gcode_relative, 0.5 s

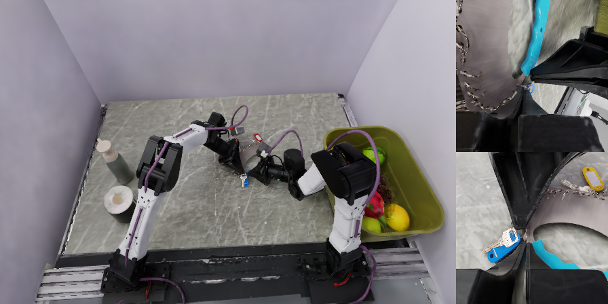R 345 -81 27, 46 83 -31, 87 -49 -4, 2. L 363 -46 29, -23 -77 -59, -32 -51 80, 2. Camera -141 19 881, 57 -2 -82, -6 -100 -2

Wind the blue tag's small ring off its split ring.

T1 G91 G1 X0.5 Y0.4 Z-0.2 A0.0 B0.0 C0.0 S0.0
T2 G91 G1 X4.1 Y-1.6 Z0.3 A0.5 B2.3 C2.1 S0.0
